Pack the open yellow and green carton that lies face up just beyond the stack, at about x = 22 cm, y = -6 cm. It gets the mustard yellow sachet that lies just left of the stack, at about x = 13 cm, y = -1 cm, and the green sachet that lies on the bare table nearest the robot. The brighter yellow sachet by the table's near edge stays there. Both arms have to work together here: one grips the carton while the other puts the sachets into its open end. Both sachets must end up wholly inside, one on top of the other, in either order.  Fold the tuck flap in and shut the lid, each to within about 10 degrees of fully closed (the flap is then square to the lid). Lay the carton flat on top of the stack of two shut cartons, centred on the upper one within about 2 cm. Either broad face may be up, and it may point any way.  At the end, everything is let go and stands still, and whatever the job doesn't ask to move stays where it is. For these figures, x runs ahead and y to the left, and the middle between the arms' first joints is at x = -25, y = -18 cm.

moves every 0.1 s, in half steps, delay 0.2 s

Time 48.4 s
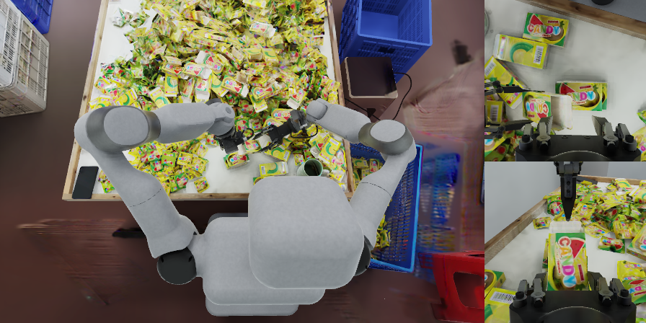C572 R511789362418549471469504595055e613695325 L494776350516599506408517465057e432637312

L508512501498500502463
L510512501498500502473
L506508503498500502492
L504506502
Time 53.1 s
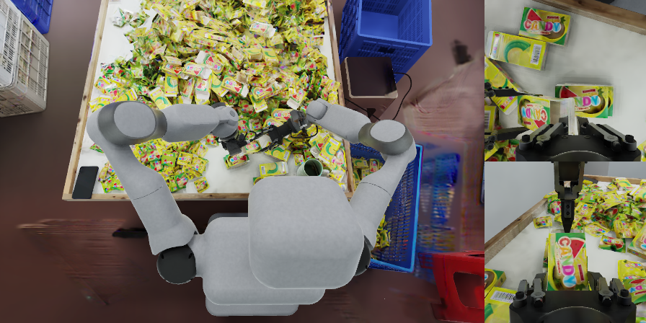C572 R511789362418550471469504595055e613695325 L496785350515599504408515465011e433645318

hold
L496480500504500484500
L490460497509500469500
L479472492512498461500
R504504500 L470496483512500463500
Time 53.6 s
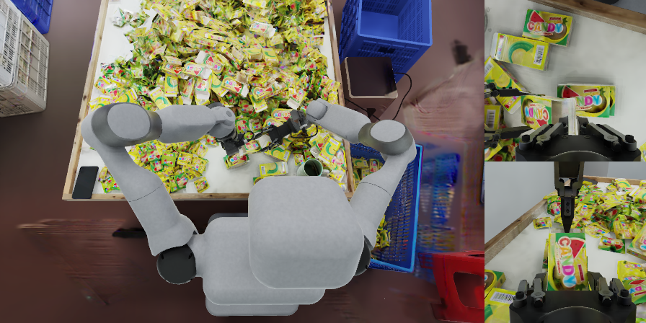C572 R510789362418549471469504595055e613695325 L496783351522597507409523465011e428645315

R504504500 L470520479510498465500
R504504500 L476530481510498465500
R504502500 L488538485510498465500
L499540490510498465500
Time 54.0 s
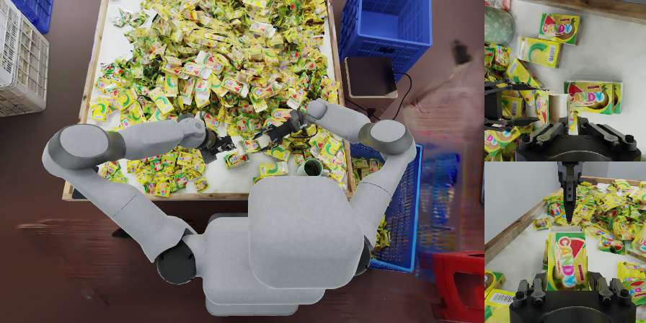C572 R510788362418549471469504595055e613695325 L493782351548586517419550470011e407652303

L510536497504498480500
L514532504e502532520
L519504508e505512513
L513486506
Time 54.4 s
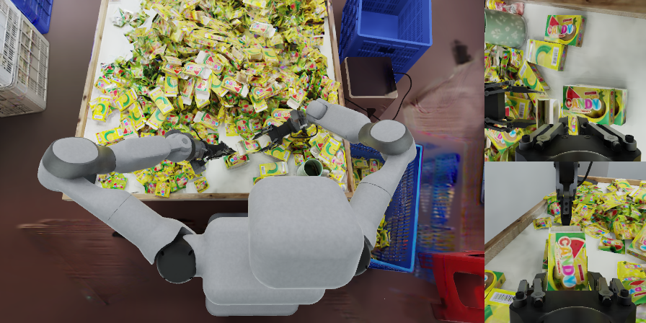C572 R510789362418549471469504595055e613695325 L495789350563575521430566473011e398664300

L510476505
L510472501
L510476501
L512480503
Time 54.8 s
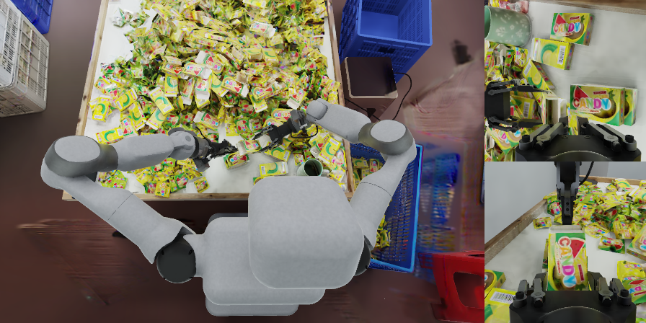C572 R511789362418549471469504595055e613695325 L497786351562575522430566472011e398664301

L514488504
L514492502
L508496501
L506498501
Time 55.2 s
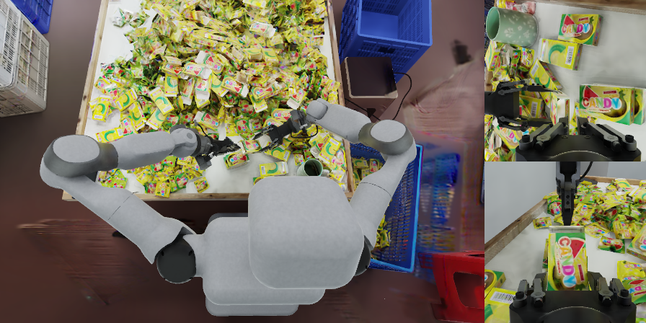C572 R511789362418549471469504595055e613695325 L499783352563575521430566472011e399663301

L508500501
L508500501
L506504501
L506506503
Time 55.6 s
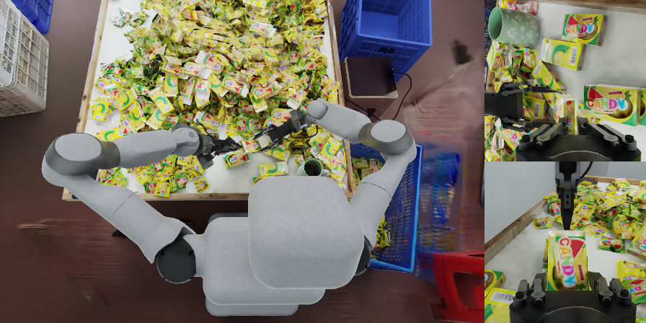C572 R511789362418549471469504595055e613695325 L501783352563575521430566472011e400662302

L506506503
L504502502
R496496500 L500502502
R494496499
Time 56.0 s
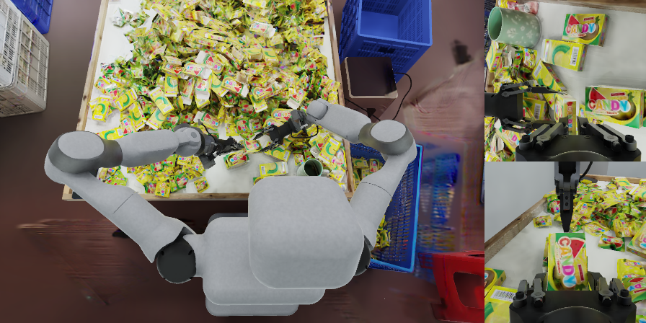C572 R511789362418550471469504595055e613695325 L502784352563575521430566472011e401662304

R494496499
R496496500
R496496500
R496498500
R496498500
R496498500
R496498498
R496498498
R496498498
R496498498
R496498498 L492492497
R496498498 L485482494
L481476494
R508506501 L487482494
R506508501501502490490 L485484492
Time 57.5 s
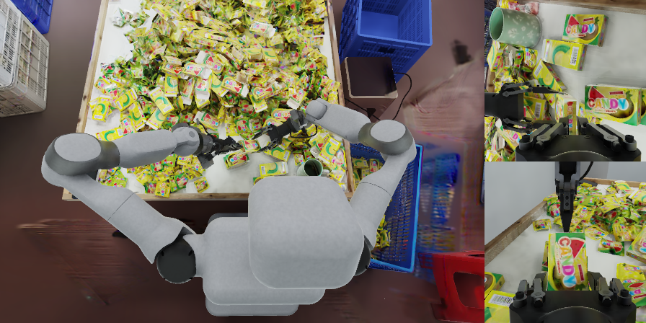C572 R510788362417548471469504595055e613695325 L500782352563575521430566472010e399662302

R498508496504502480490 L481482488
R487500489508500479490 L479478490
R489498487506498487490 L485484492
R491500487504498486490 L485484492
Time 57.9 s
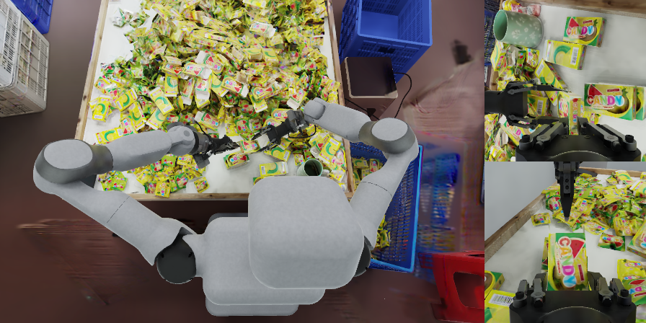C572 R509789361421556473470504595055e613691326 L497778351563575522430566472010e397660297

R491506489506500481490 L483482490
R483500488508500479490 L481478490
R491500489506500485490 L485482492
R493500489504500484490 L485482492
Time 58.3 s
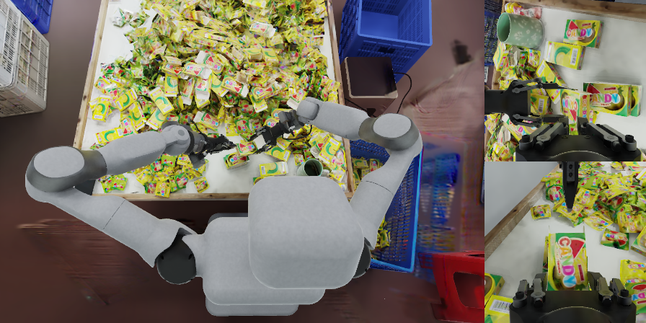C572 R506789359428565476470503595055e611684326 L494774350563575522430566472010e394659292

R493504489506500481490 L483482490
R485500486508498481490 L481478490
R491502489506500485490 L487484493
R495502491504500486490 L487484493
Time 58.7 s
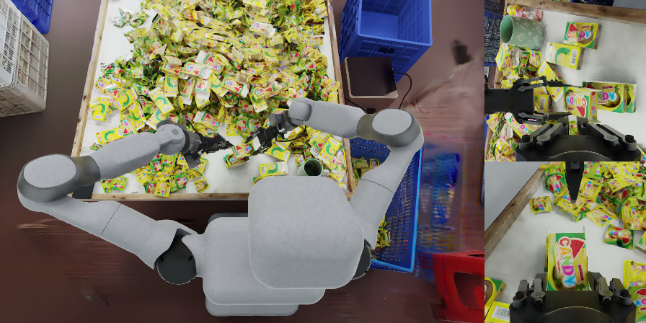C572 R503789357437574479471503596055e608678327 L491770349563575522430566472010e391659286

R495502493504500484490 L487484491e483510470
R491500493506500485490 L487484493
R493500493506500485490 L491482493
R496502496503500488490 L491486493
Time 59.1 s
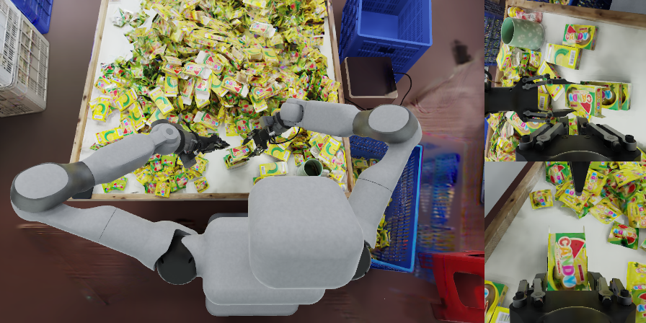C572 R500789355445581481471503596055e604673328 L488767348562575521430566472010e389659281

R496504498503500490490 L491488493
R498504498505502490490 L491490493
R496502498505500490490 L493490493
R498502498503500490490 L493492491
